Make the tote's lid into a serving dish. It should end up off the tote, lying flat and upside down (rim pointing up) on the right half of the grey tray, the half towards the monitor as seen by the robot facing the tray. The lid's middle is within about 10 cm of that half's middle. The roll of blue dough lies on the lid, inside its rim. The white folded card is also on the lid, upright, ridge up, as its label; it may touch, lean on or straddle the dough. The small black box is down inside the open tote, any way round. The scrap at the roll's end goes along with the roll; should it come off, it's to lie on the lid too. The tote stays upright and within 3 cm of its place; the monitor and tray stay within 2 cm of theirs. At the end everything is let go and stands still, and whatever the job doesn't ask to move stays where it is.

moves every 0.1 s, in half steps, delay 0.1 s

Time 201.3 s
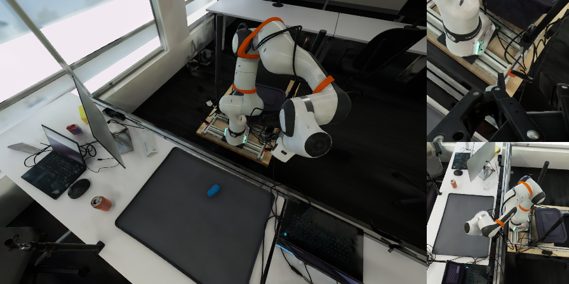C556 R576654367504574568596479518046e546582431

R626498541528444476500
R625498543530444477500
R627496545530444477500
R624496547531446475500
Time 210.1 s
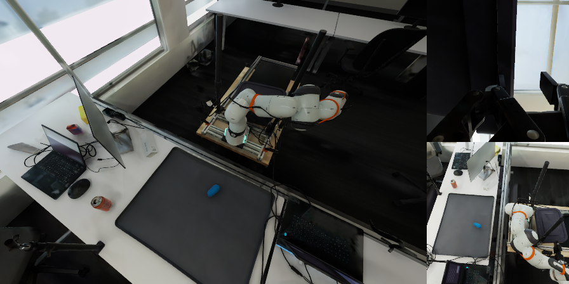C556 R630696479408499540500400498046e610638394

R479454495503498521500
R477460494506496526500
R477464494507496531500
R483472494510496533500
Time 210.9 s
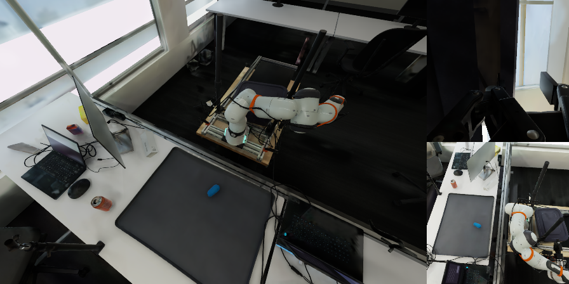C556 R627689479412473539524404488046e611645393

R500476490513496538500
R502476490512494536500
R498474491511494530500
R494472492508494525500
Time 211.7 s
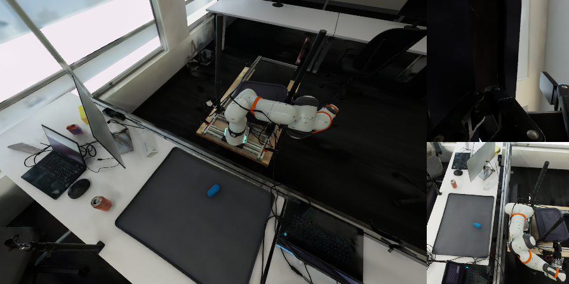C556 R627687480419455537540411481046e612652391

R492482490501494506500
R492482490501494506500
R492484492501494506500
R493488494
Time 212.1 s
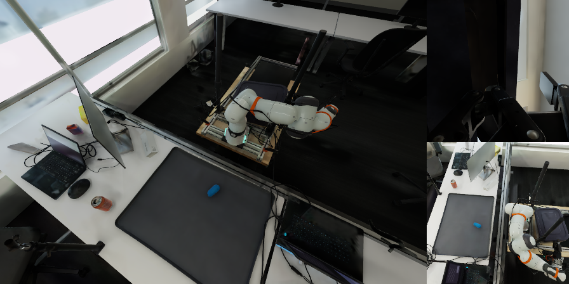C556 R626686479419454535543411482046e612652391

R497492497
R500496498
R500498500
hold
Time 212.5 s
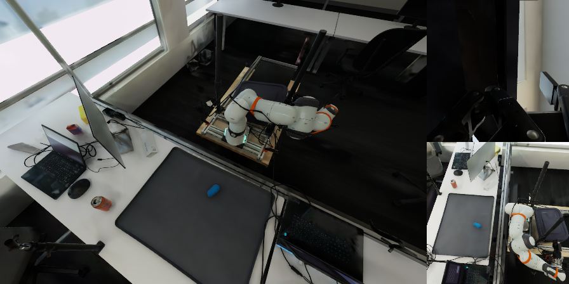C556 R625685478419453534544412482046e612653390

hold
hold
hold
hold
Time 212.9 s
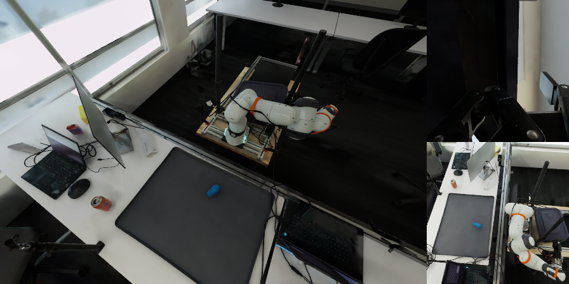C556 R625685478419452534544412482046e612653390

hold
R498508501500500498460
R495514503500500498460
R493520504500500498460
R490522506500500498466
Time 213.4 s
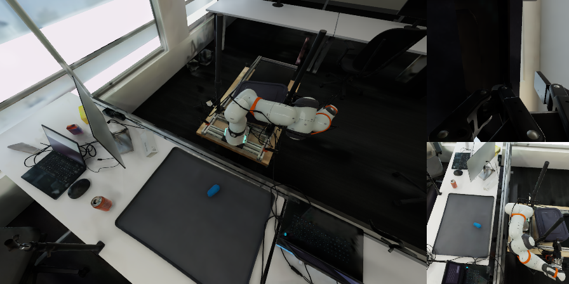C556 R625685478419452534545412481024e612654390

R490506506501500504476
R493488504504502509485
R495466505505502514485
R495446503508502518485
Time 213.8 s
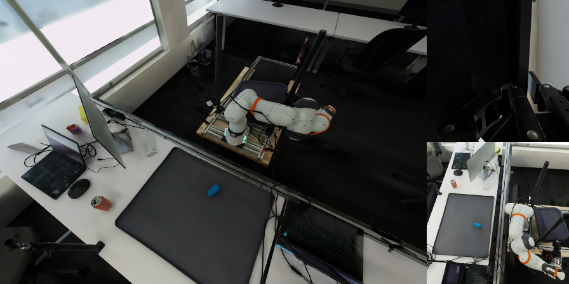C556 R624684479421449533547414480016e611654390

R497424503506502518490
R496410501505502514490
R501400506502504507490
R503396515498506501490
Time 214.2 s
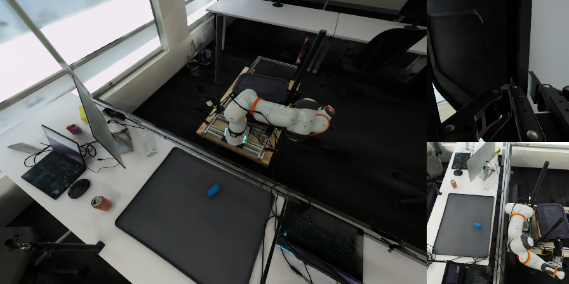C556 R624674480425441530554420476016e610652388

R503408521494508499490
R504422528493508496490
R499452522493506496490
R498474516492506498490
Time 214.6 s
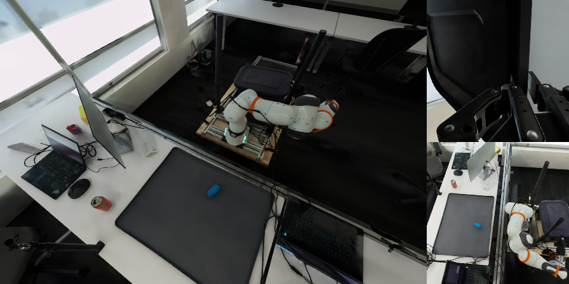C556 R625662483425441531553419475016e609646387

R500488510494506499490
R501494506496506501490
R503494503498506501490
R503494503
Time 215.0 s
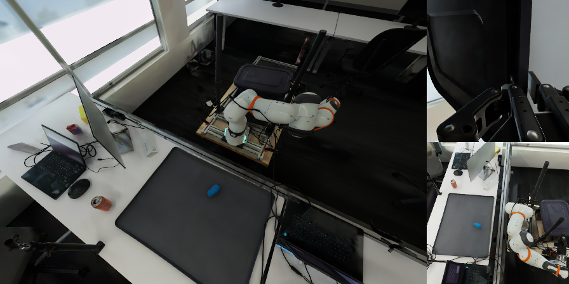C556 R625661483425442533552418476016e608643387

R501496502
hold
hold
hold
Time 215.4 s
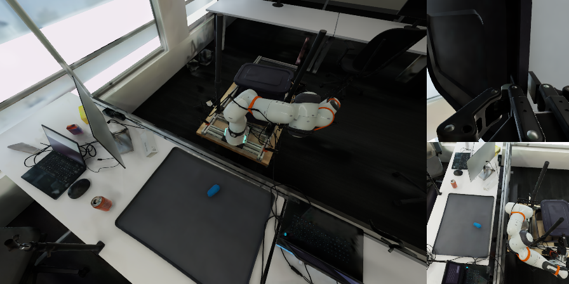C556 R625660484426442535553418476016e608642387

hold
hold
hold
hold
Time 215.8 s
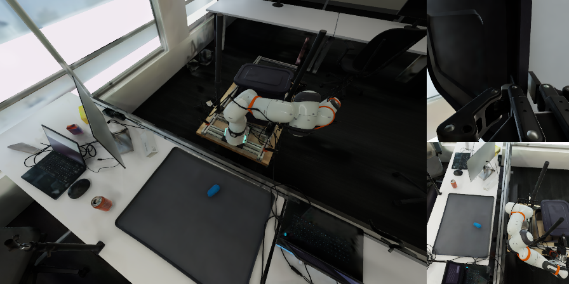C556 R625661483426442535552418476016e607641387

hold
hold
hold
hold
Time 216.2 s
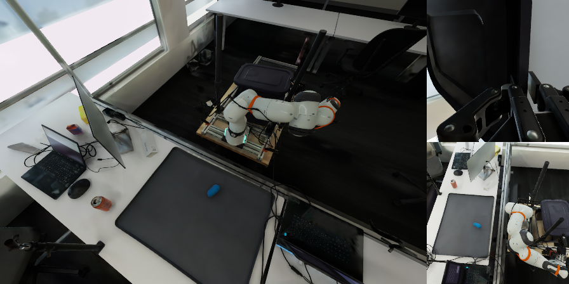C556 R624661484426442535552418475016e607641387

hold
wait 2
R517494506497508495490
R532490514494516490490
R553480521490530483490
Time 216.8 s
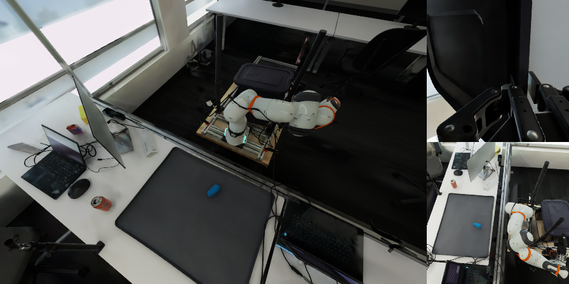C556 R626661485427443537551418474016e607640387

R567472522485540478490
R581458499485548476490
R591448475485554478490
R601440442484558482490
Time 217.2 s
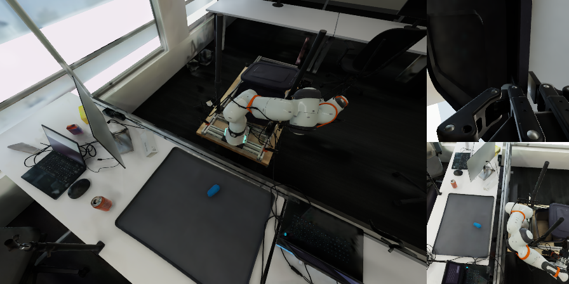C556 R638657487432452556537412469016e603634385

R605436423485560484490
R602438412482560489490
R596440408478558490490
R585446412472556495490
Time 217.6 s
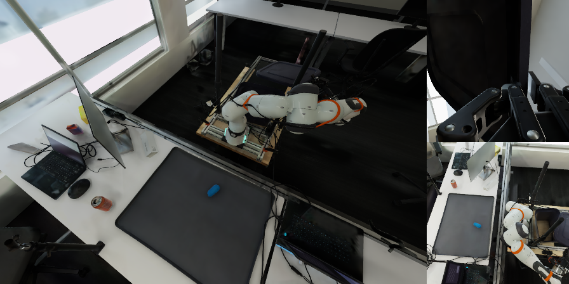C556 R659646471454462580519408467016e591621379

R577450414467554500490
R564456417459550507490
R557462419456548512490
R550466422453546515490
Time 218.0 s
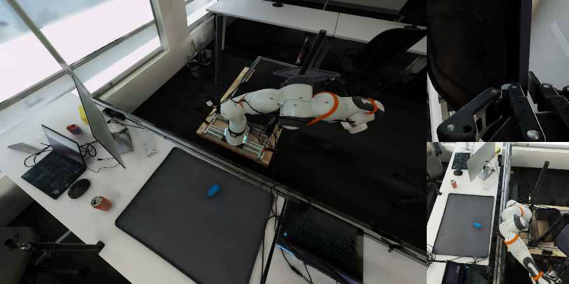C556 R670640458474473593511404475016e580610379

R548470423450544519490
R544474422450544521490
R544476420449546523490
R540478419451546523490
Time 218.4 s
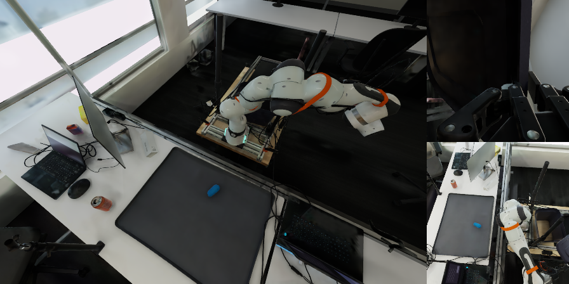C556 R678634445497494600512401494016e568598387

R539482417453548525490
R533486417454548528490
R527490416456550528490
R519494414459552531490
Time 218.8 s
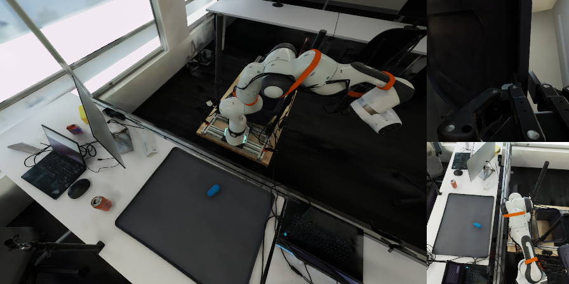C556 R685629431521519596522404514016e560588402

R515498413459554533490
R505502413460554536490
R500504414462556536490
R492506414464556537490
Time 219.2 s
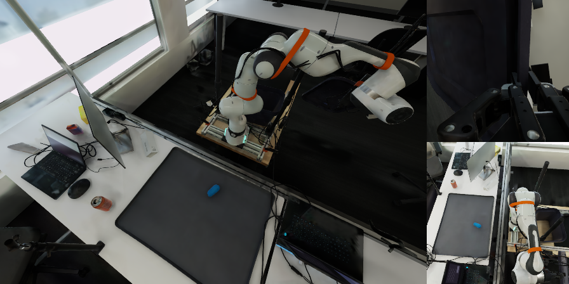C556 R686627421537537585536410523016e556584418

R486508414466558537490
R478510412468558538490
R471512408470560538490
R456516401472560538490
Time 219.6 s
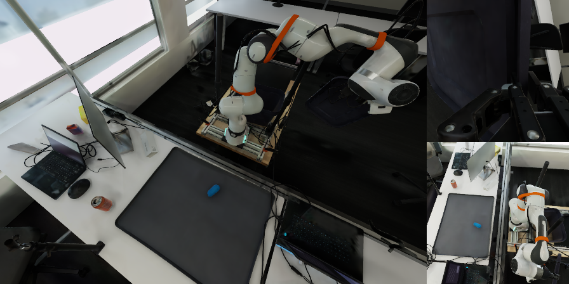C556 R685625411549555567554420526016e553583435

R442520393472560540490
R416524381472562540490
R397524372472562538490
R371526370476558537490
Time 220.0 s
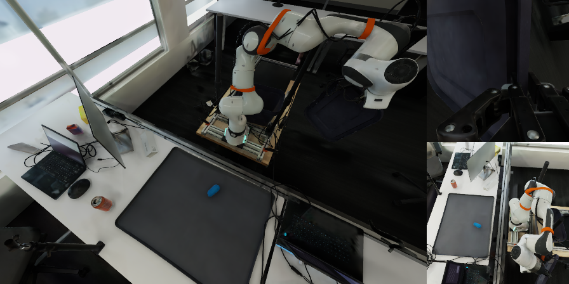C556 R676624397554571545571433520016e552586450

R354526372481556535490
R338528378489548530490
R332530385493544527490
R327534392496536524490
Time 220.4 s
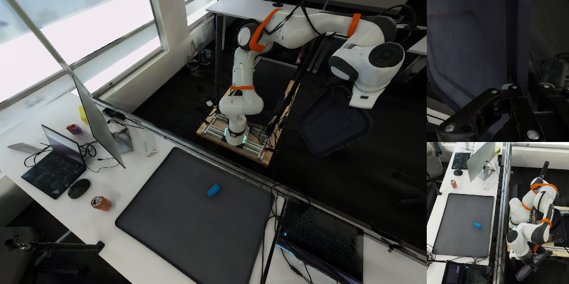C556 R655625381554580526581443509016e551590460

R325536398501532521490
R324536404502528519490
R323536405504524517490
R323536407504522517490
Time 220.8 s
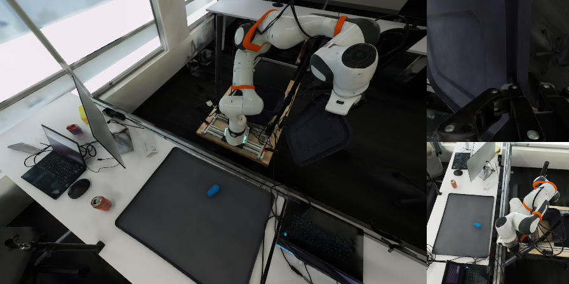C556 R630626367552583517585447499016e550592464

R324534410504520515490
R324534410504520515490
R324534412504520515490
R324534412506518516490
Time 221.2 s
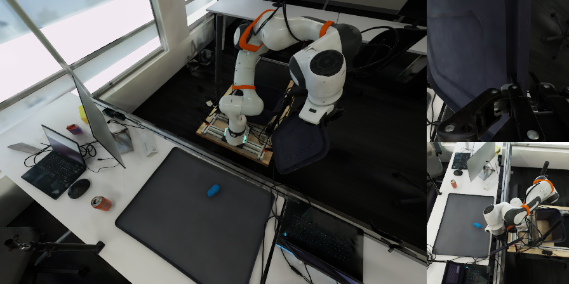C556 R606628355551585512586450491016e550591463

R324534410508518516490
R325532408508518516490
R323530407510518517490
R323526405511516515490
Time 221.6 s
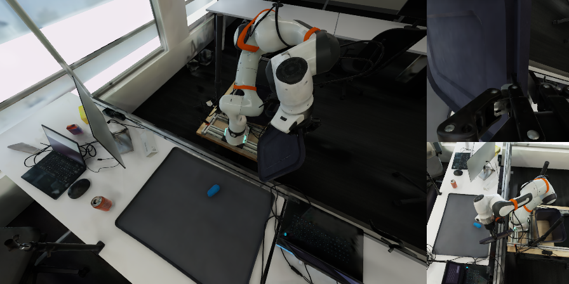C556 R578630343549587506586453482016e550588456

R322524403511516515490
R320522403511516515490
R320524403511516515490
R318526402510516517490
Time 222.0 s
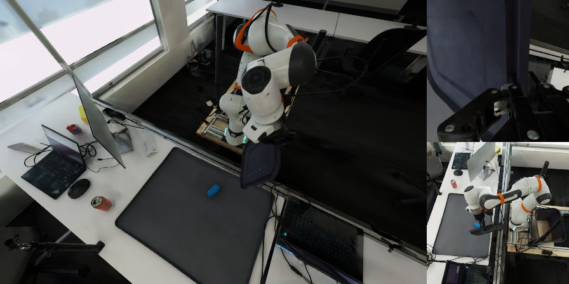C556 R557632333547588503586455476016e547585447

R316530404510516517490
R313538405510518519490
R311544407509518521490
R312554411509518523490
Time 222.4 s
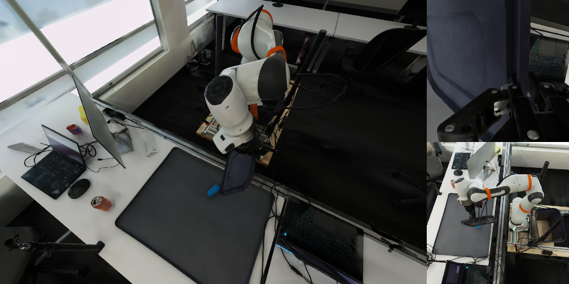C556 R529635321542591499586460467016e542582433

R311560415511518523490
R311568423510520525490
R310574427510520527490
R308584435509520529490
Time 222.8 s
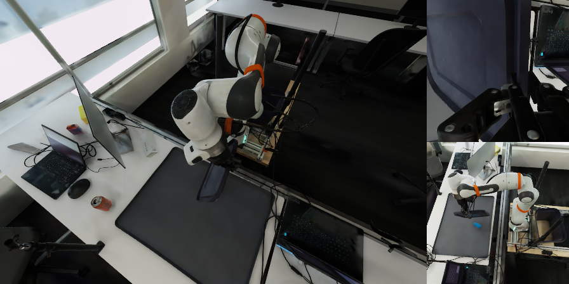C556 R504643311533594496585468457016e536581421

R310588441509520529490
R311594448511520531490
R312598452511520531490
R316600453511520531490
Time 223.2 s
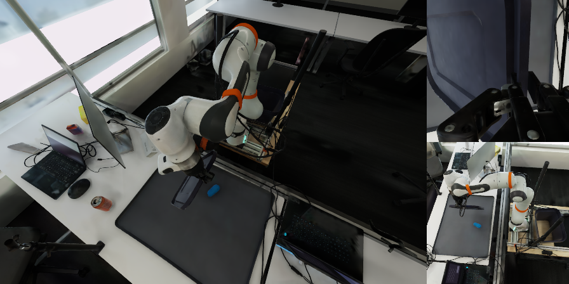C556 R480654305521598495583479449016e529583411

R317600455511520531490
R331592459509520529490
R347586461510520527490
R374570467509518523490
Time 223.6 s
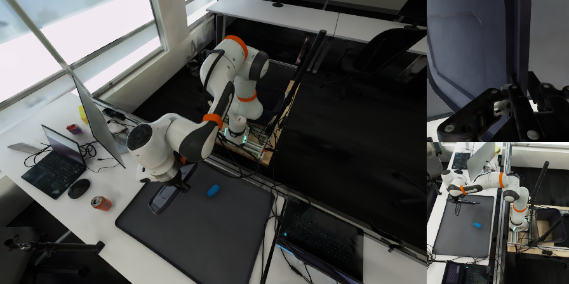C556 R458665301510599494580488442016e523586403

R396558472509514521490
R427540478508510516490
R450528484507508512490
R464522489508506510490
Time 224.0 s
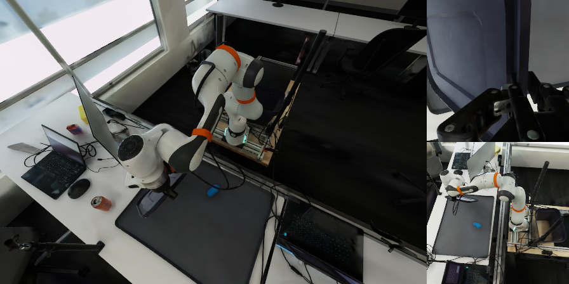C556 R451669299506600495579492439016e519588399

R469520492508506510490
R470520495508504510490
R472522495508504508490
R479522495507504506490
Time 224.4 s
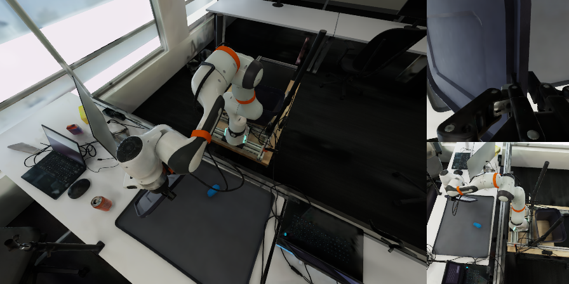C556 R449669299504600496578495438016e518588397

R485516492503502505490
R491508494
hold
R501494502
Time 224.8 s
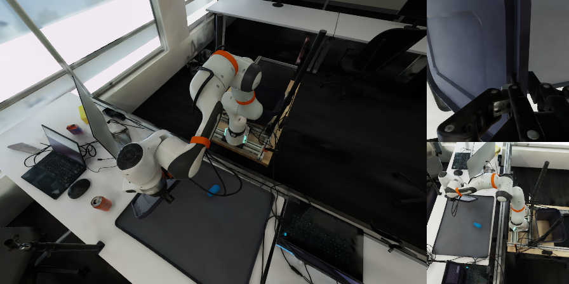C556 R447672297502600498578497437016e517589395

R503494505
R505496505
R505498505
R505498505
R505498505
R505498505
R505498505
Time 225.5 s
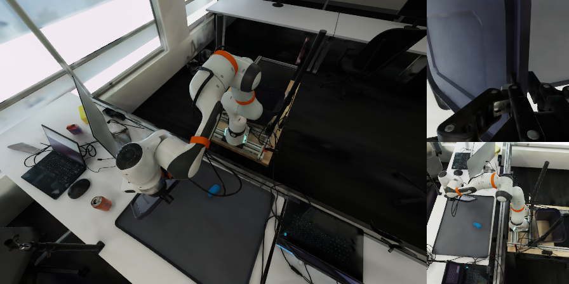C556 R447671297501600497578497437016e517589395

R505500505
R505502505
R505504505
R503502503
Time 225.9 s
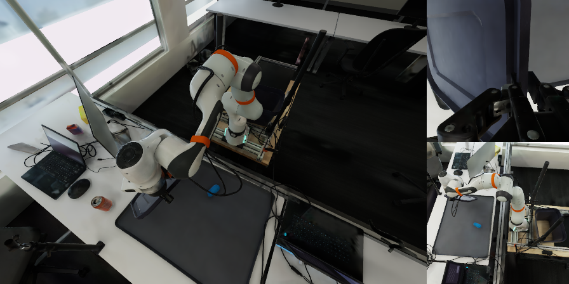C556 R447671298502600497578497437016e517589396

hold
hold
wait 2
R508528494505500505490
R518554486510500511490
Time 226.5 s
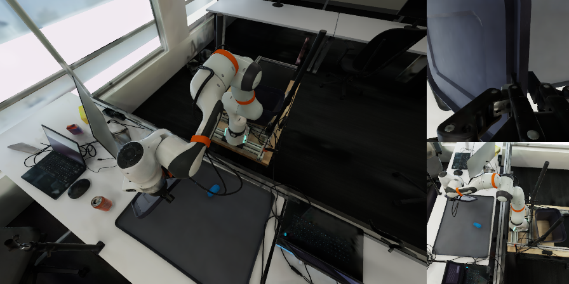C556 R448673298501600499578498437016e518589395

R528586476515500516490
R533610465518500521490
R535622459519502523490
R533626457521502526490
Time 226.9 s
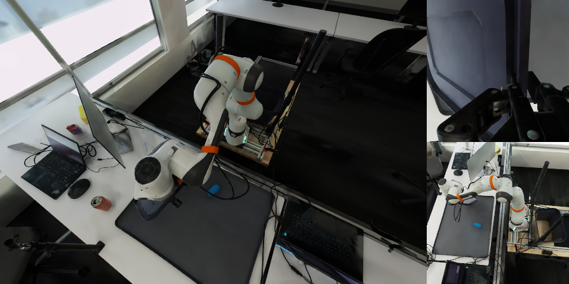C556 R453684296493600507578510438016e519591392

R534622453522502530490
R537616451521502532490
R537612449521502532490
R535610451521502532490
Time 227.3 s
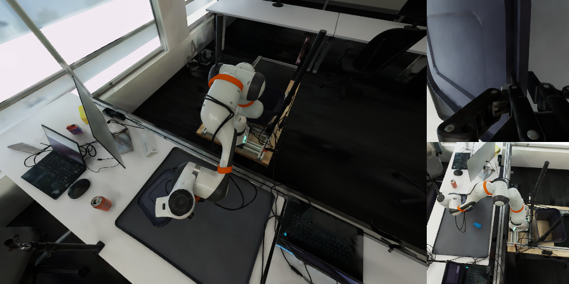C556 R461702291479596518576528441016e520596383

R526608453521502532490
R518608453521502532490
R510606457521504532490
R505604462523504530490
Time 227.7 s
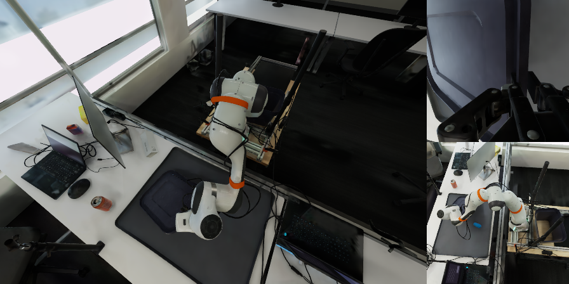C556 R469720286464589528570545445015e522605370

R499598469523504530490
R495594470522504530490
R492588473520504529490
R489584477520502528490
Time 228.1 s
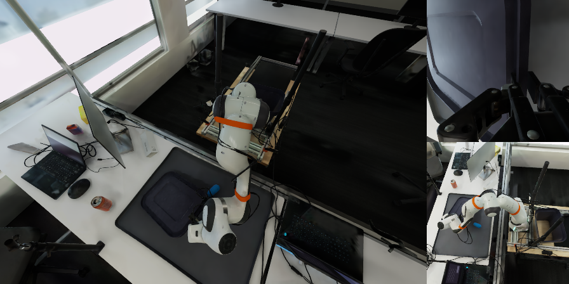C556 R471733283454582536564558450015e525616360

R488578481519502525490
R485572484517502523490
R485564486514502520490
R485558486512502519490
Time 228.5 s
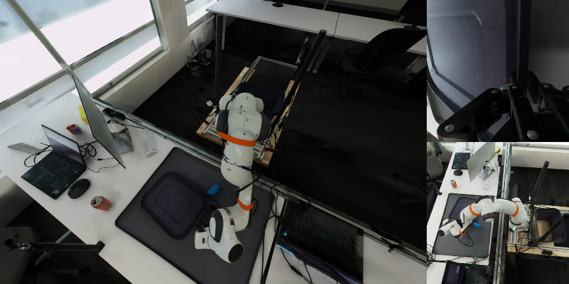C556 R472742282449576540559565453015e527624354

R486556488512502517490
R486554490512502517490
R488542491509502515490
R487530493507502512490
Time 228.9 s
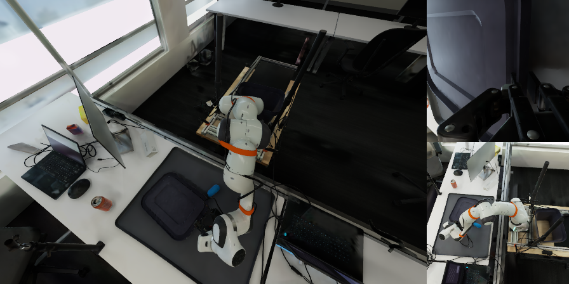C556 R472749281445571544555571456015e528632350

R487518495504502507490
R487512495502500507490
R489508495503500505490
R488508497503500505490
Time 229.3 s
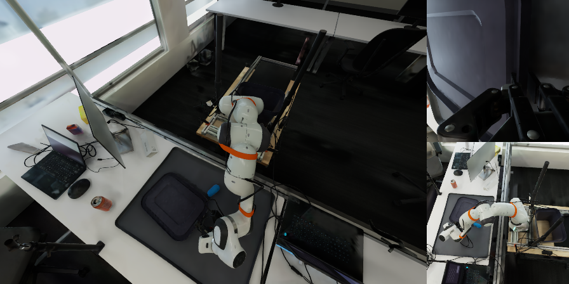C556 R471750281444570544555571456015e529635349

R490508498
R494506499
hold
hold
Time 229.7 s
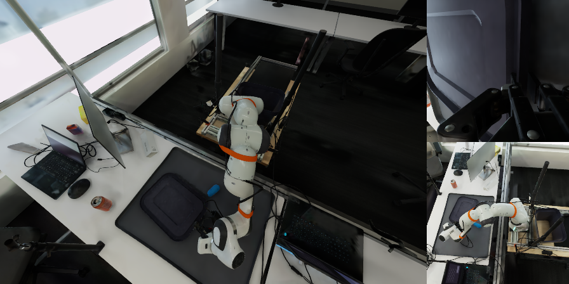C556 R470751280442569545553573457015e529637348

R504496501
R503496503
R501496504
R501496504
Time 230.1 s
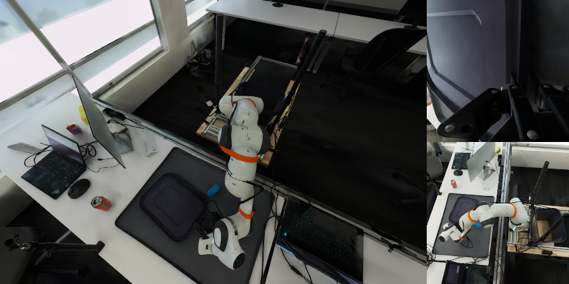C556 R470751280442568545553573457015e530638348

R501498504
R501498502
R501498502
hold
R512484495500500498520
R522472487500500498520
R532456479500500498520
